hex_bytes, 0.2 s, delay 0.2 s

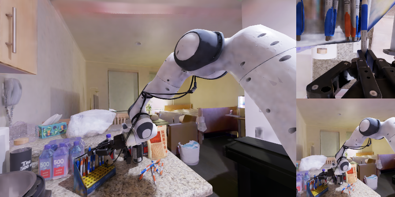R -284 253 541, -92 23 -31, 34 6 -94, 12. Camera 417, 0 -1 100, 100 2 0

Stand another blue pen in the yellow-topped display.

7FD8017FA800800800FFF
